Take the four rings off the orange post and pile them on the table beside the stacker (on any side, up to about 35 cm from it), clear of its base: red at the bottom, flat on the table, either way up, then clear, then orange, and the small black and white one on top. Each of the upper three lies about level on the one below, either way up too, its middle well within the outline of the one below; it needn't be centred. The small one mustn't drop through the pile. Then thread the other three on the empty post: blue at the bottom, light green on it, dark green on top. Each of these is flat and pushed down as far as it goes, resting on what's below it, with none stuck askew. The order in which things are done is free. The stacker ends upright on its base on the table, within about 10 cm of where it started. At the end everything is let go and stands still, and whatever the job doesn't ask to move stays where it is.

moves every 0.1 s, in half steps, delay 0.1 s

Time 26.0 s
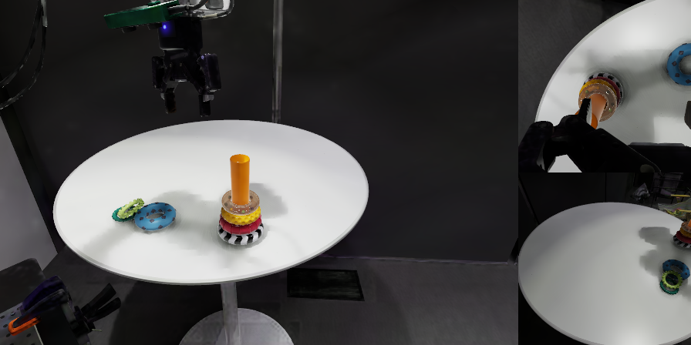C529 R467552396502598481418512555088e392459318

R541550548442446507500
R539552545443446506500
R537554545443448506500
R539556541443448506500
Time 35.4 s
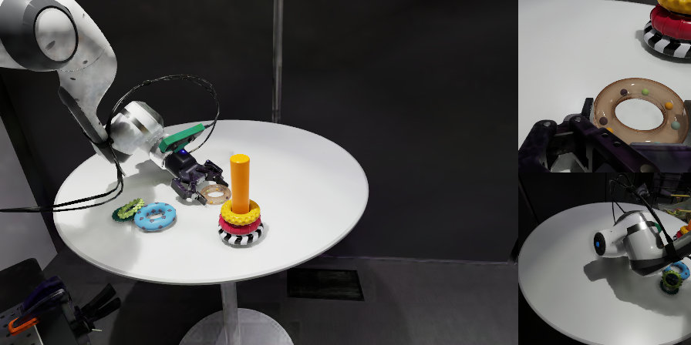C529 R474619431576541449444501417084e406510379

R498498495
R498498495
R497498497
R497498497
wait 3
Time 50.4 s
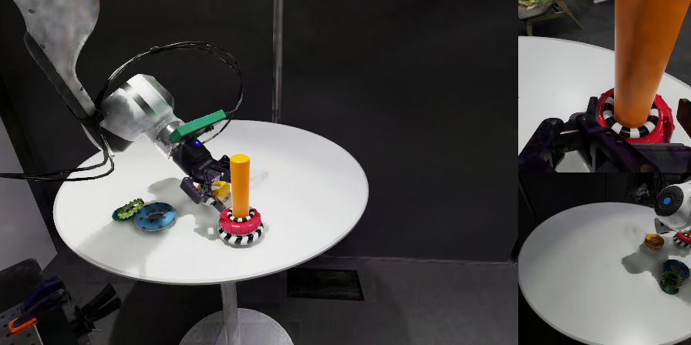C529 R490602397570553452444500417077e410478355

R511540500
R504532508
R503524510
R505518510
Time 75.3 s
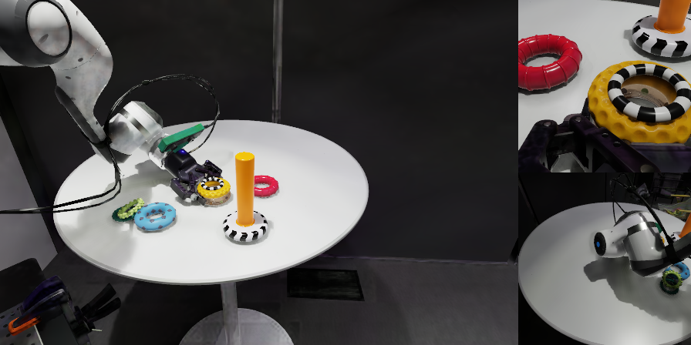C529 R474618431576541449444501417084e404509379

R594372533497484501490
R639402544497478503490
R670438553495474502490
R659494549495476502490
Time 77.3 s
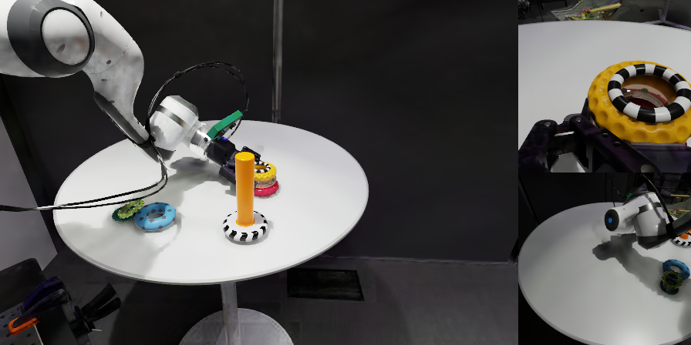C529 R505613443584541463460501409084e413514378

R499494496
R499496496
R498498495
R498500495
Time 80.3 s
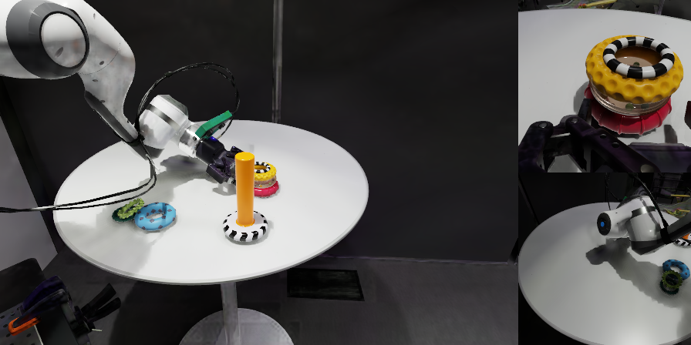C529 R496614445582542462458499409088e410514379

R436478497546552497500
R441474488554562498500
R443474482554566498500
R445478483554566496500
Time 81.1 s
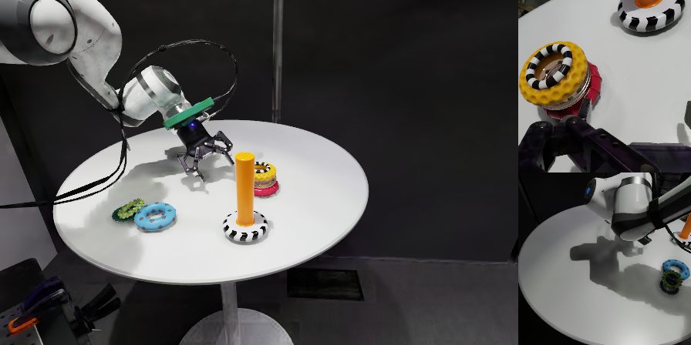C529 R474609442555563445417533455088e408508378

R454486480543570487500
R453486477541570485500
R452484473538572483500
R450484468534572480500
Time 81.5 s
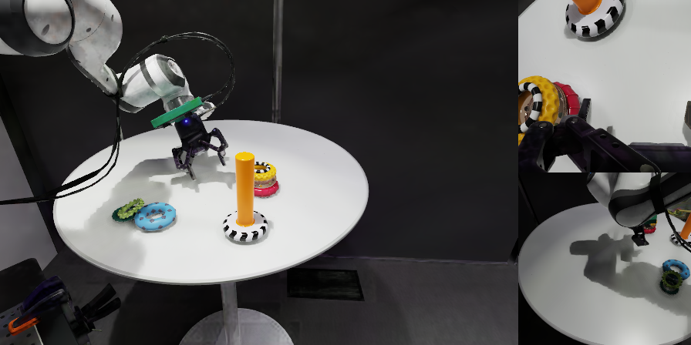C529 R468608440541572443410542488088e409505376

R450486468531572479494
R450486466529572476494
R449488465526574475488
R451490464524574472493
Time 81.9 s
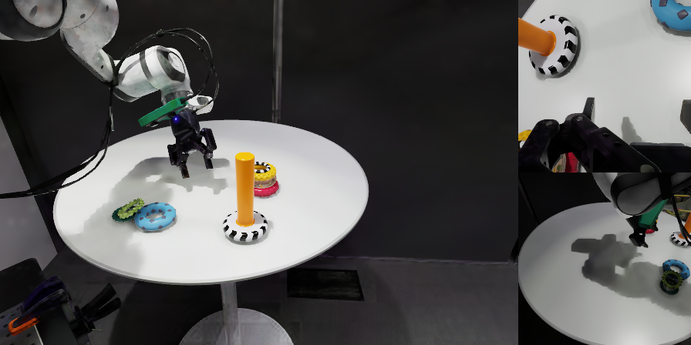C529 R459606436525578443419549531081e409499373

R451490464521574471487
R451492464519572469492
R447494463517572468485
R444496461514570467491
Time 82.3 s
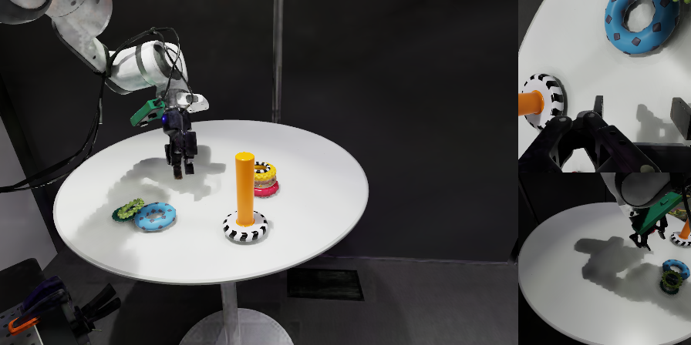C529 R451605431514580442442554561065e408494370

R438500459512568466484
R435504461508566465490
R440514464507556467483
R448520472506546470491
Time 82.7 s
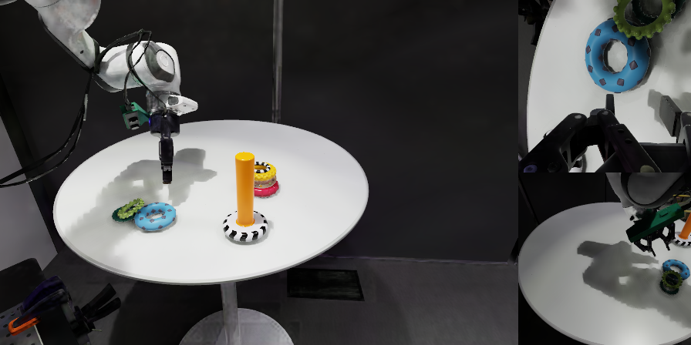C529 R441605426506581442474558577046e405489367

R472520484505528480493
R491518495505514487500
R506510500505508491500
R509506503505506493500
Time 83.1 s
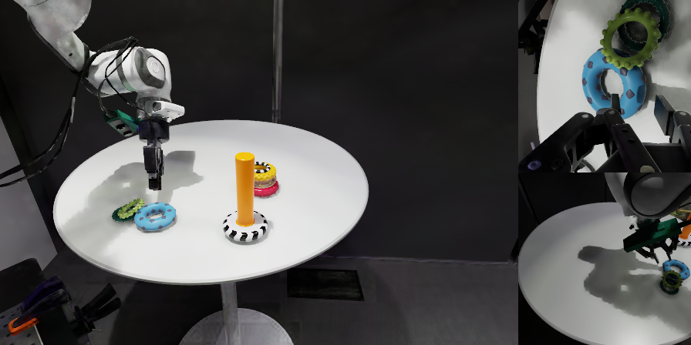C529 R435608423504581441489559580038e403488367

R509504503505504493500
R507502505504504495500
R506502506504504495500
R506502506504504495500
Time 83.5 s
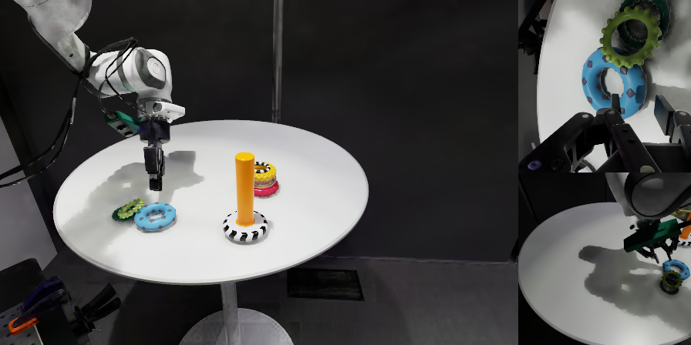C529 R435608423504581441490559580038e403488367

R505502504504504495500
hold
hold
hold
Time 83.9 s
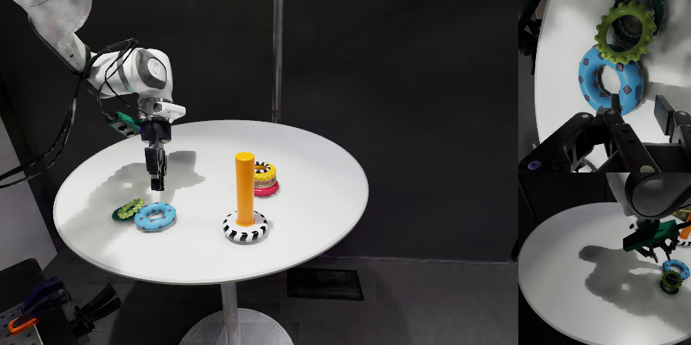C529 R436609424505582442492558581038e403487367

hold
hold
hold
hold
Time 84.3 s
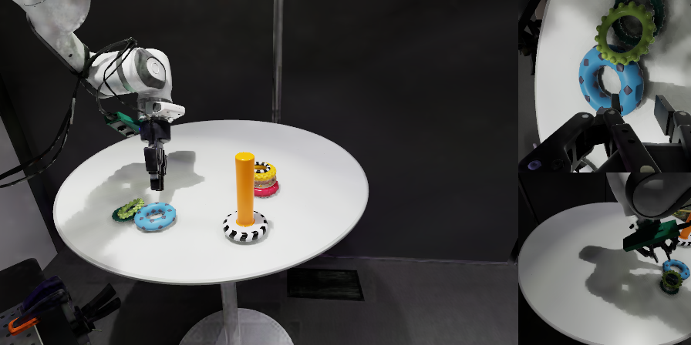C529 R436608423505582443493558581038e402487367

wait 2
R501506498
R500510494
R501514492
R501518490
R501516490
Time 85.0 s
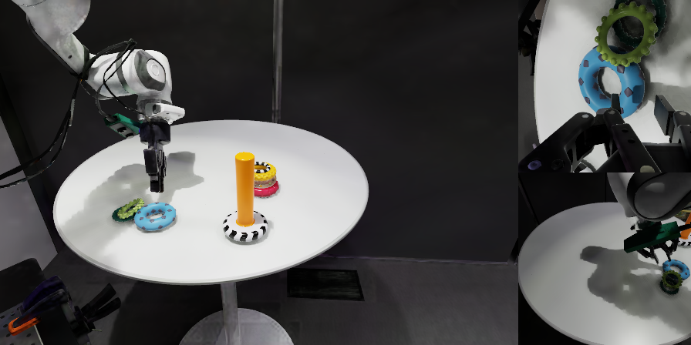C529 R436610423505582443493558581038e402487366

R502518488
R502518488
R501516490
R501516490
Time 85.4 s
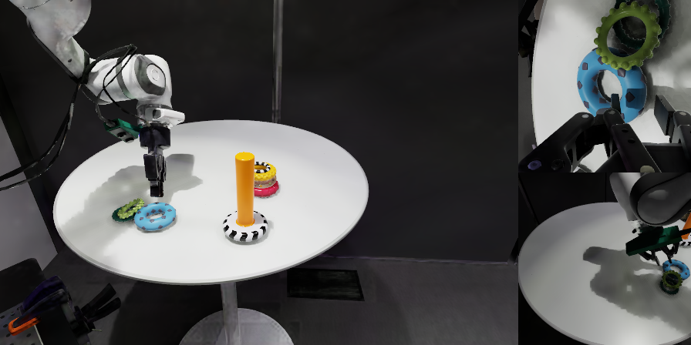C529 R436612421505582443493558581038e402487366

R503516491
R503514491
R503514491
R503516491
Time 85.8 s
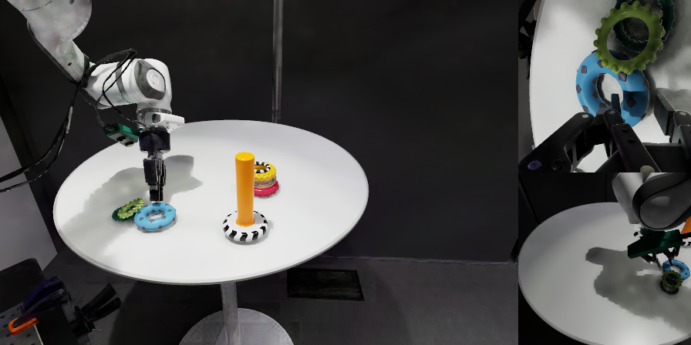C529 R436614419505582443493558581038e403487366

R505512493
R505512493
R506512494
R506512494
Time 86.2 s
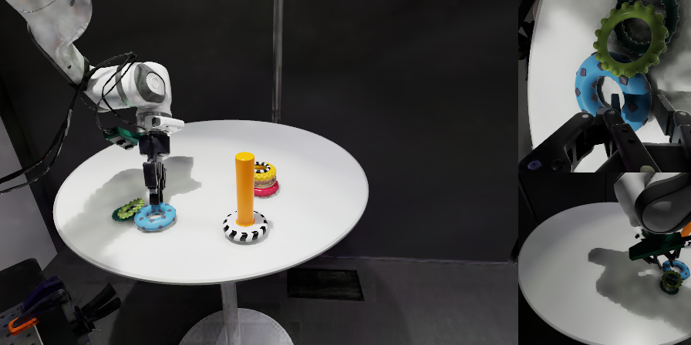C529 R436616418505582443493558581038e403487366

R506512494
R506512494
R506514494
R506512496
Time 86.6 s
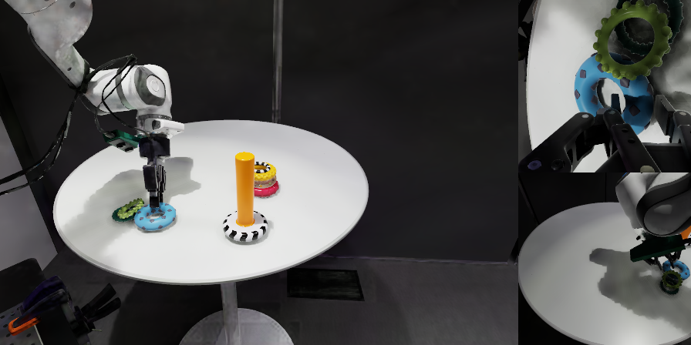C529 R436617417505582443493558581038e403487366

R505510498
R505510498
R505510498
R505510498
R505510498
R505510498
R505510498
R505510498
R505510498
R503508497500498500471
R503506499500498500471
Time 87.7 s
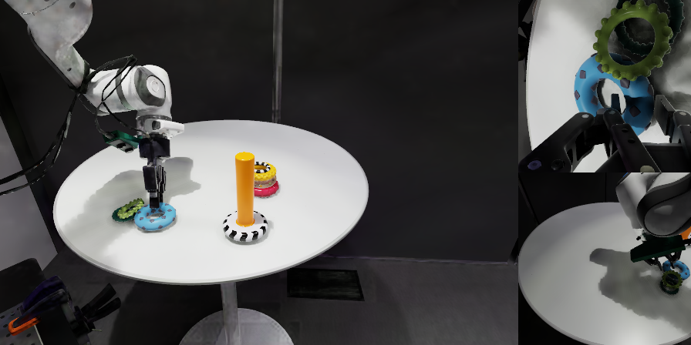C529 R436617417505582443493557582037e403487366

R501502498500498500475
R499498502500498500480
R511490498500498500480
R525482494500498500480
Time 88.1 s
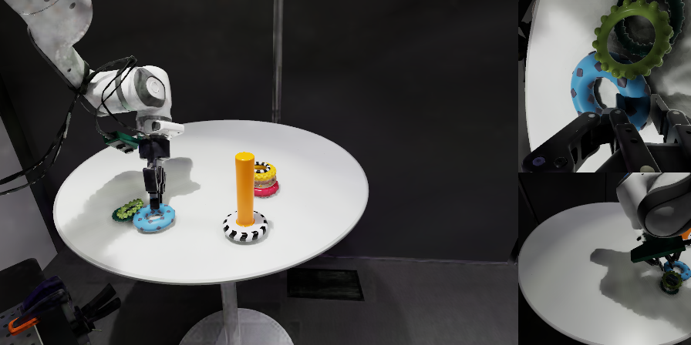C529 R436618417505582443493557582030e403487366

R535482491
R542484489
R542480489
R542478489
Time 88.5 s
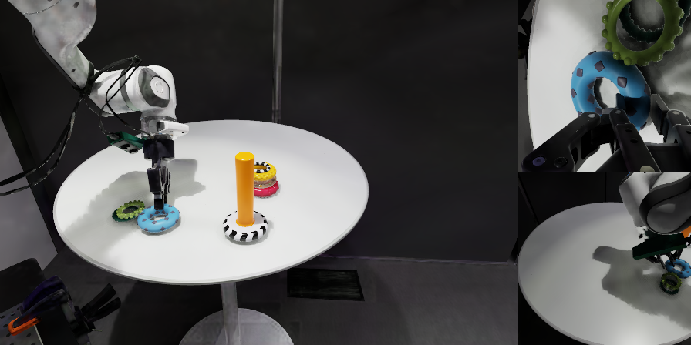C529 R439617415504582443494557582030e404487366

R541458493499494502490
R542440495499492502490
R539402509497488501490
R537370521494484500490
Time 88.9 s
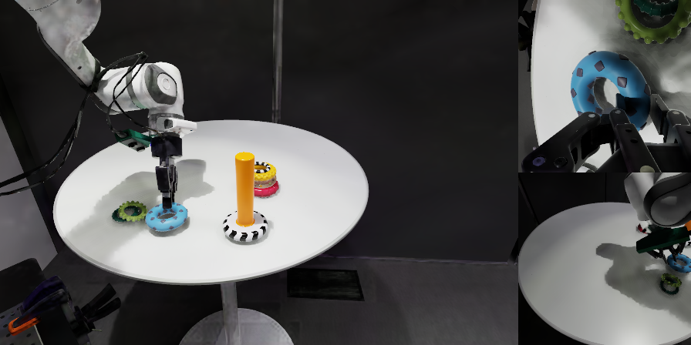C529 R445614414505583444495556582029e405485364

R543328530489478500490
R548302538485472499490
R566298529484468499490
R579306517482464498490
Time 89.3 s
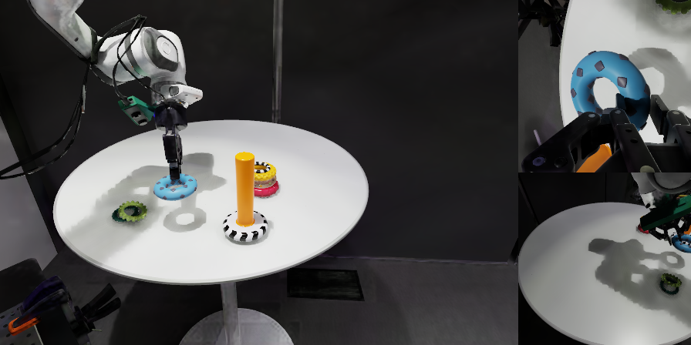C529 R451597417510581443489558581029e404481360

R599330494482464498490
R618350477481466500490
R634388456481470500490
R644418440483474500490
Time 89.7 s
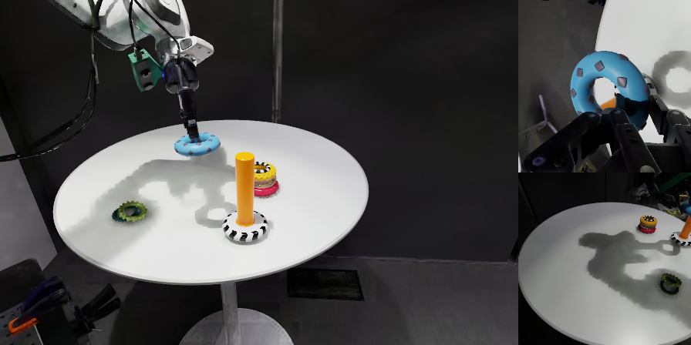C529 R467570417523577441476563574029e403477355

R626462436485480501490
R605496441489484502490
R560510468492490504490
R524510487495492502490
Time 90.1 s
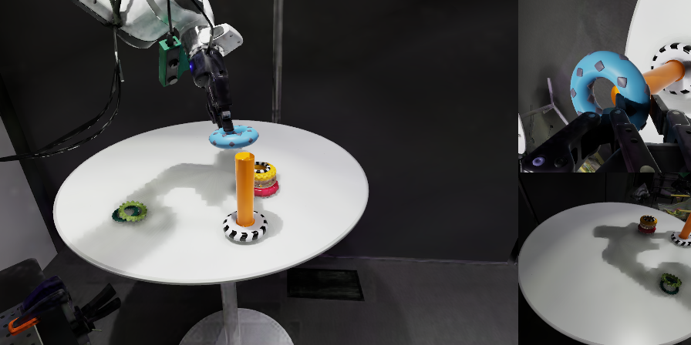C529 R485564407528574439471567568029e407476353

R503502503497494501490
R500496511497494501490
R500492511497494501490
R501490509496494501490
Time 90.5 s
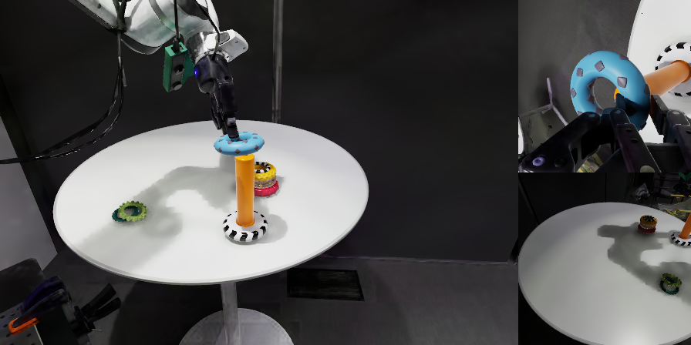C529 R487566406528574439470567568029e407476352

R501490509496494501490
R501490509496494501490
R504490508
R504492506
R503492503
R503494503
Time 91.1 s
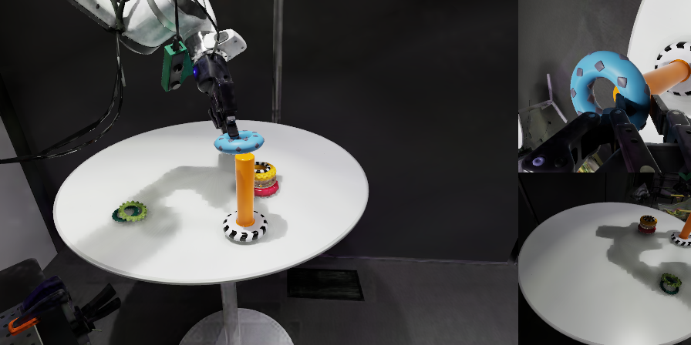C529 R487566406529573439468568566029e407476352

R501496503
hold
hold
hold
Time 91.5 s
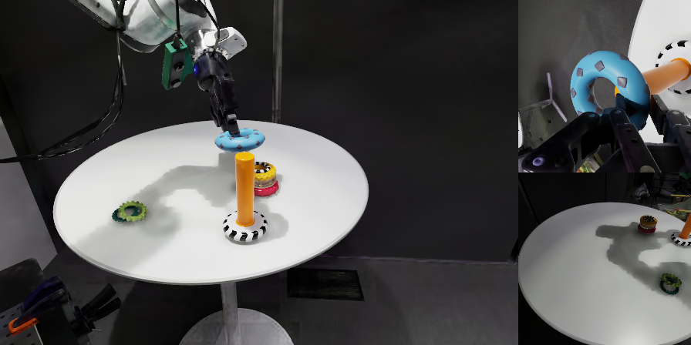C529 R487565407530573439468568566029e407476353

hold
hold
hold
hold
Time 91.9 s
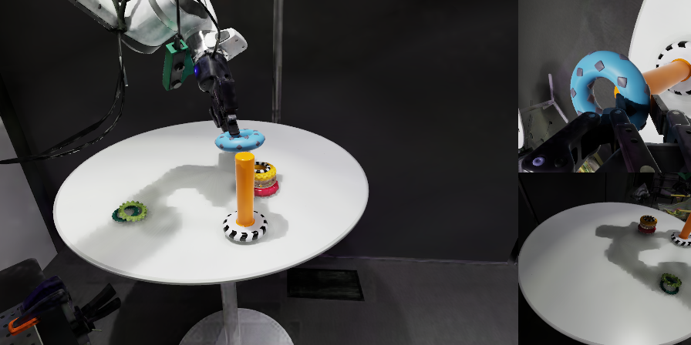C529 R487565407529573438468569565029e408477353

hold
R508514507
R518528517502502501490
R514536513
R510542508
R508540503
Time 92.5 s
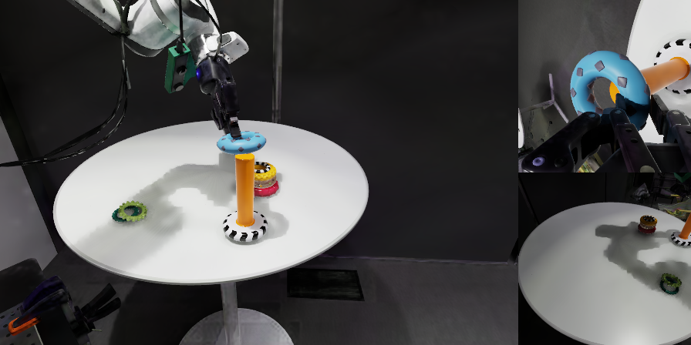C529 R488568408529572437468569565029e408478355

R508538503
R509538505506502500490
R509538505509502499490
R507550505509502499490
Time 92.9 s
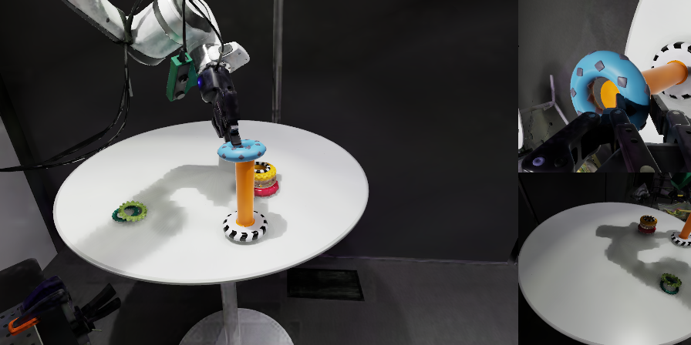C529 R488572408529571436467570563029e409480357

R507560505509502499490
R504594501509502499490
R503622499509504499490
R500644494507504498490
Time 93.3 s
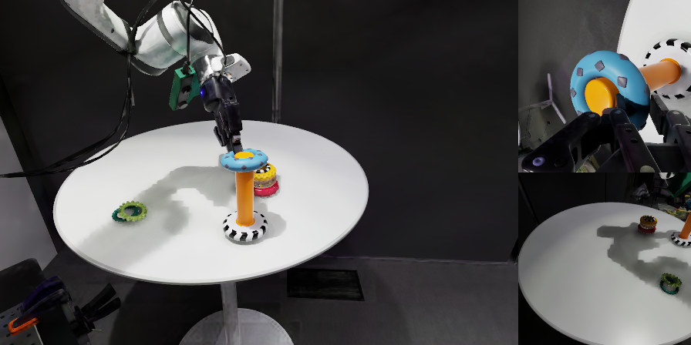C529 R489580409529572436467570563029e411483359

R500652494507504498490
R500640494507504498490
R500626494509504499490
R501592496509504499490
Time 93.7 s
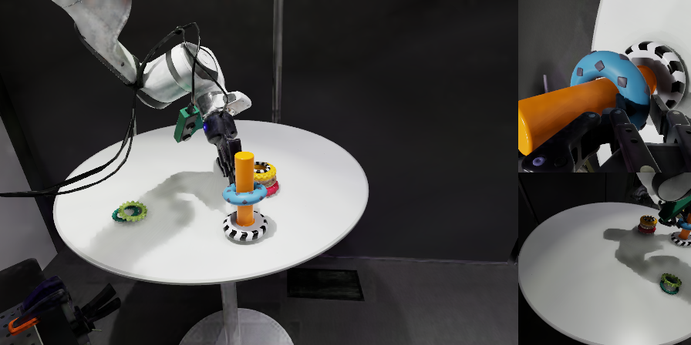C529 R488600408529571436467570563029e413490364

R501564496509504499490
R503534499510504497490
R502516501510504497490
R504508501510502497490
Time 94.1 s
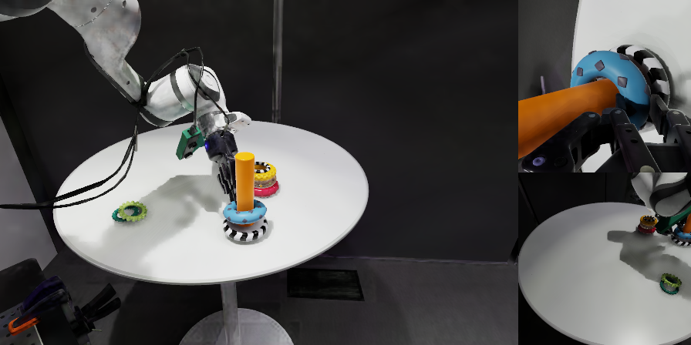C529 R488609408529571436467570563029e415494367

R504506501510502497490
R502506501510502497490
R503506499507502498490
R501504496507502498490
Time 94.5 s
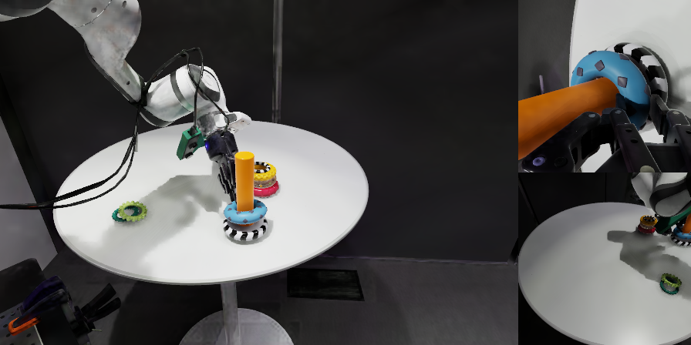C529 R489610408529572437467569564029e415494367

R498504493
R496500494
R494496494
R495492496
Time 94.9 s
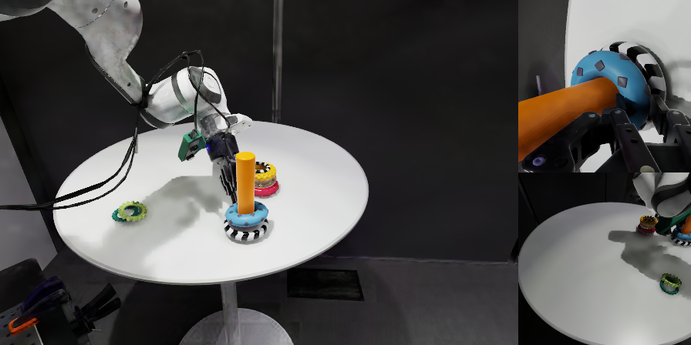C529 R489611408529573439468568566029e416494366

R495492496
R496496499
hold
hold
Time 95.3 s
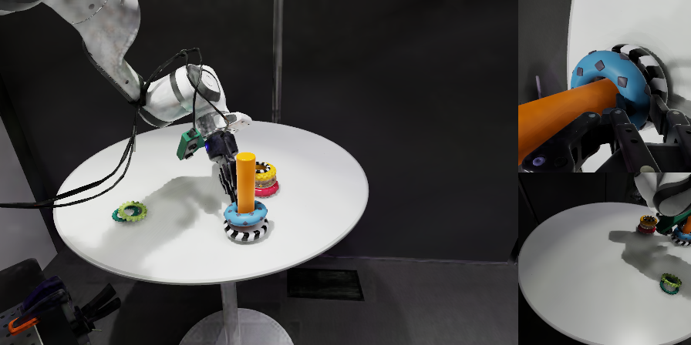C529 R489610408529574439468568566029e415492366

hold
hold
hold
R501502503498500499514
hold
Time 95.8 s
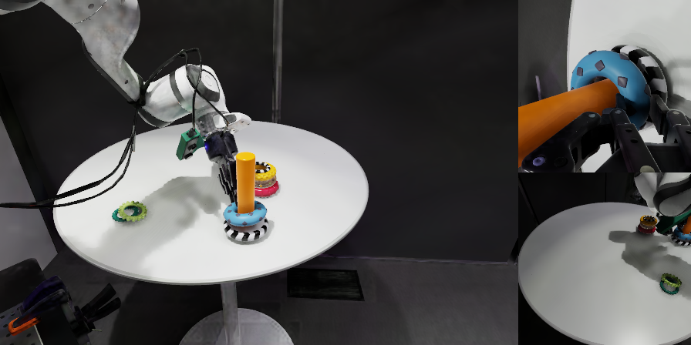C529 R488610408529574439468568566029e415492366

hold
R501502503498500499496
R486472521497498501490
R471444541496496505493
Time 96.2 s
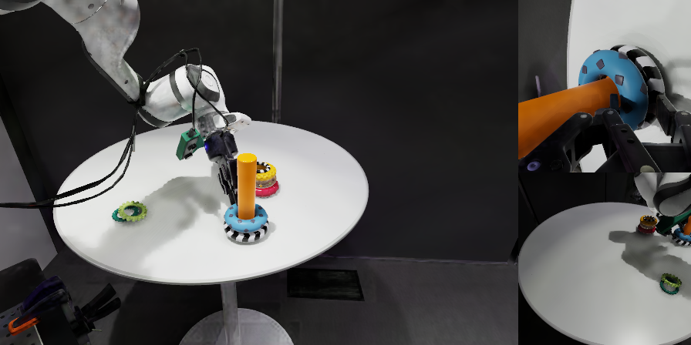C529 R488610408529574439468568566036e415492365

R450434534493488514505
R432432519488480523500
R408446502482468540511
R391460492478458552508
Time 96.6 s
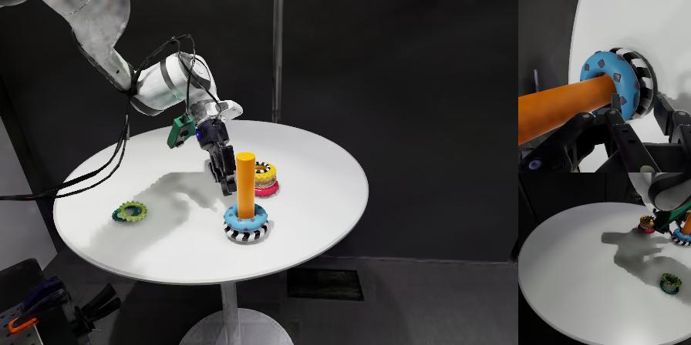C529 R483604413530573439463568563037e413491365

R386474486476454557513
R387480484475450559507
R397484485473450558512
R403486486473452558506
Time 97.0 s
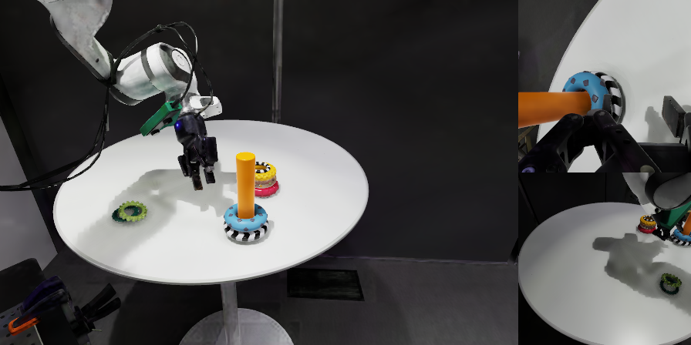C529 R469601414526573437435561545053e410487364

R409488487473452558510
R412488491475452559506
R413490493476452557512
R413490493476454557506
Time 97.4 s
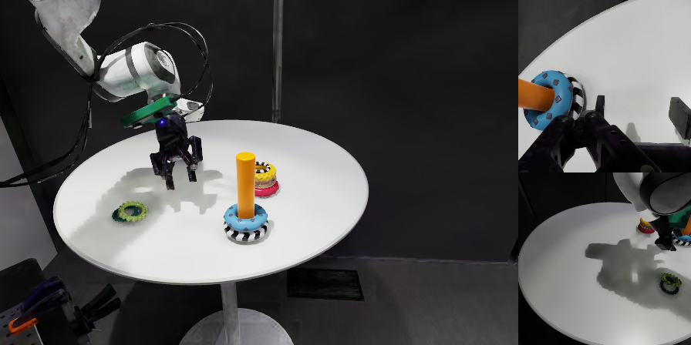C529 R453601414523571434410542514065e407486364

R413492495476454557512
R412496497476454557506
R409502500473454558517
R406506501473454558511
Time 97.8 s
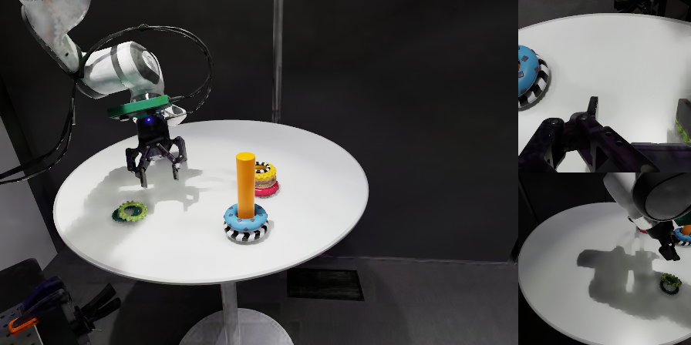C529 R441600414521570431402517488076e406486364

R404516507474454557510
R402524513475456555500
R416532517478464545500
R429538522480472540500
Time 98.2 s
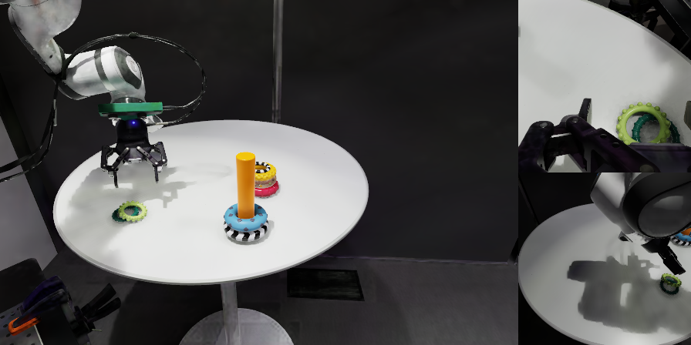C529 R426602415521567429407490464087e404488367

R463532521486484527500
R489524519492494516500
R503512516494500511500
R506504513495502507500
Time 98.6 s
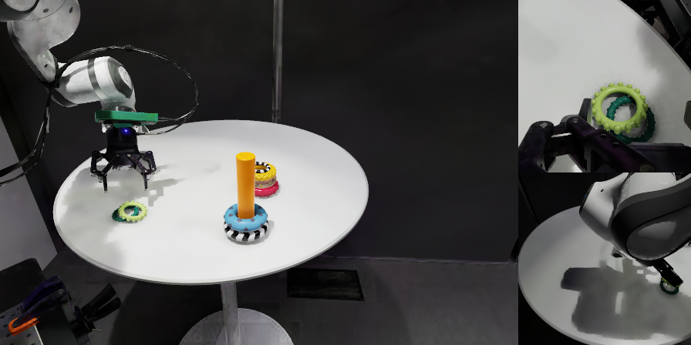C529 R420608416522565427413479455087e403492370

R507498511495502507500
R506498508495502507500
R506498508495502507500
R504498506495502507500
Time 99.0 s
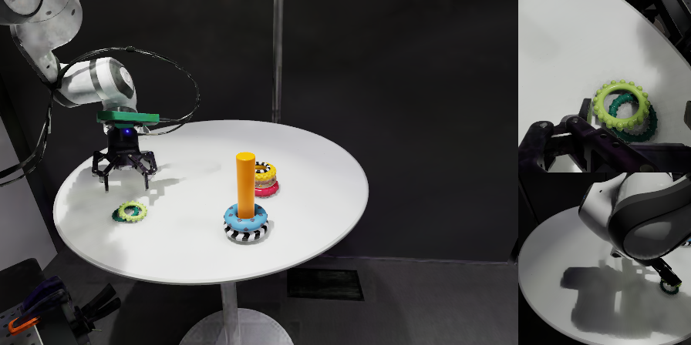C529 R420608417521565427413478455087e403493371

R502500505498502506500
R499502504
hold
hold
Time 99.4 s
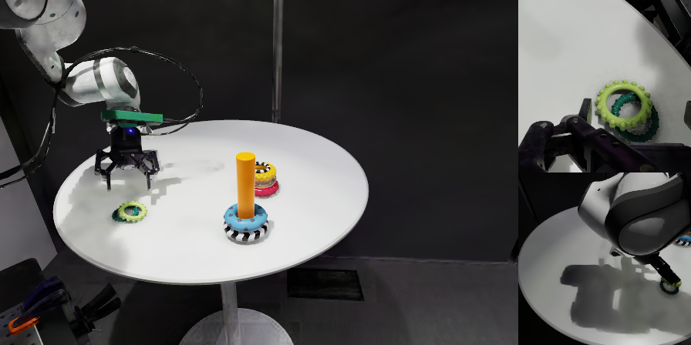C529 R421608418520565426413476456087e404494371

hold
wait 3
R507526479503502503500
R516554461506502508500
R517560457507502509500
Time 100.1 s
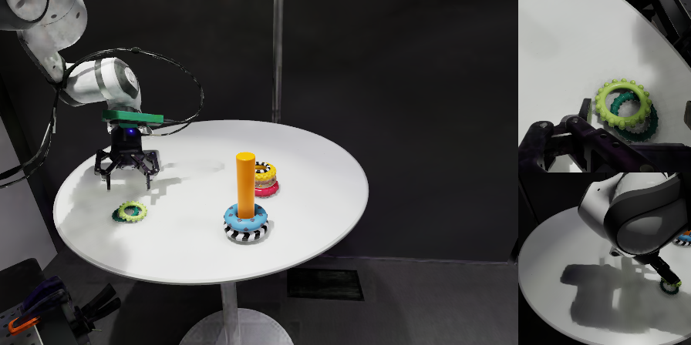C529 R421609417518565426413475457087e404494371

R516558461506500506500
R509542474505500504500
R503530486
R498520493506496500500
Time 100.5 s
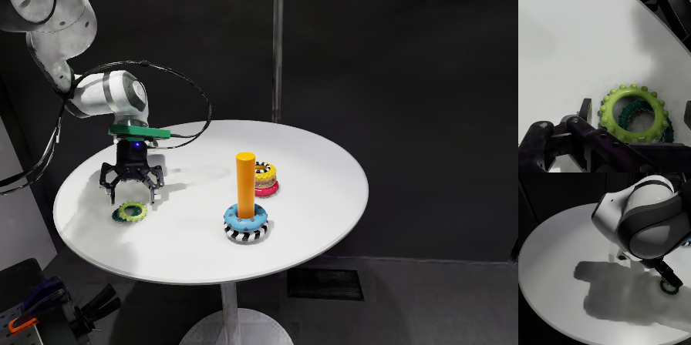C529 R423615412515565426413472458087e407495371

R497514497506496500500
R499510497507496498500
R499508497505496498500
R499508496505496498500
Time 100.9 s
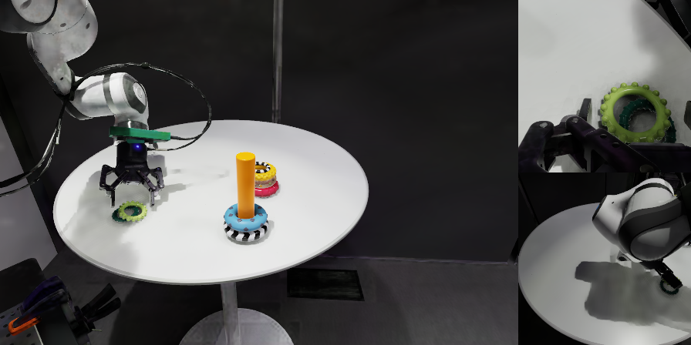C529 R423616412514566426414472458087e407495371

R499508496505496498500
R499506496
R502500494
R505494498503498497460
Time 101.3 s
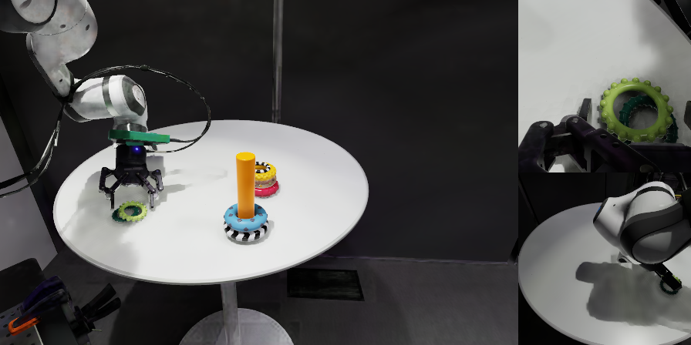C529 R423618412515567427414472457087e407495371

R505492498501498496460
R504494499501500498461
R504496499501500498472
R511458500499500497481
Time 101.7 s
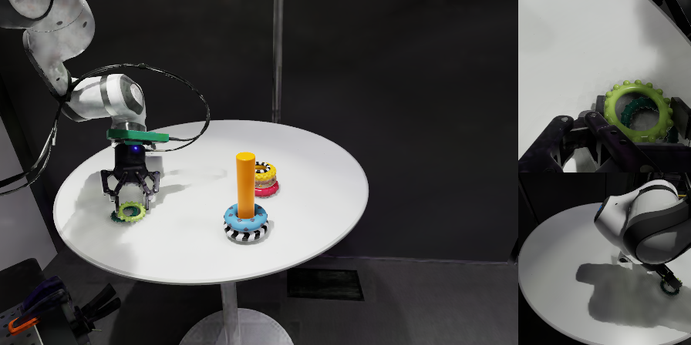C529 R423618412516567428414473456064e407494370

R518416498499500496481
R546376490498500493481
R570348482495500490490
R601342472493500485490
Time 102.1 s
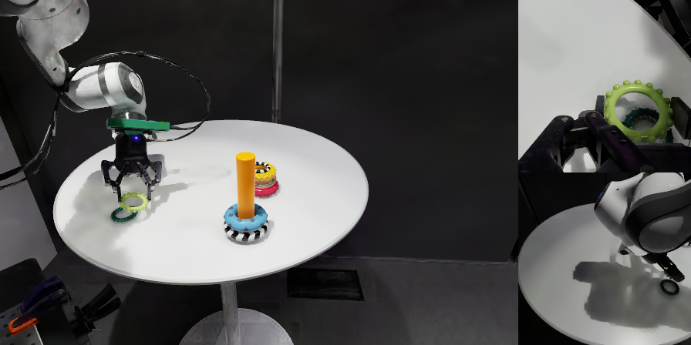C529 R427608412518568429413477456064e406489367

R623348464491500484490
R635366460491500484490
R636380461489502483490
R638394463489502482490
